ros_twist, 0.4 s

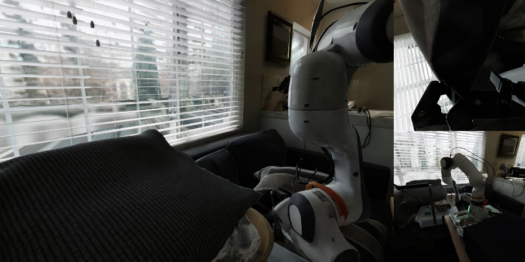R 475 23 -59, 76 -62 -21, 1 33 -94, 80. Camera 217 695 376, 66 -72 -20, -74 -67 -2

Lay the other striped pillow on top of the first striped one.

twist: {linear: {x: -0.002, y: 0.003, z: 0.015}, angular: {x: 0.00, y: 0.00, z: 0.01}}
gripper: {position: 0.087}
